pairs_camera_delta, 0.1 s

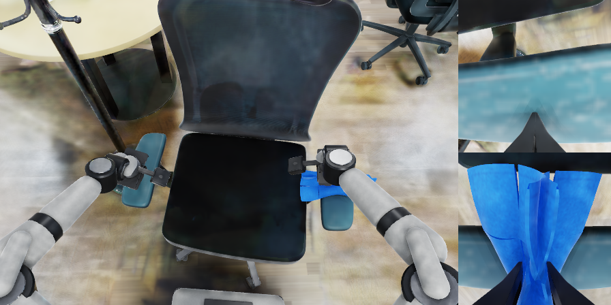R 280 79 939, 17 49 85, 9 -87 49, 19. L -269 70 977, -3 32 95, -30 90 -32, 0. Camera 1123, 1 -48 -88

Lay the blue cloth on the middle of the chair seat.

R: position x=-6 y=-21 z=-39 rotation rx=-0.2 ry=-0.5 rz=-0.4 grip=-6 | L: position x=+3 y=+9 z=+9 rotation rx=-1.0 ry=+0.1 rz=+0.7
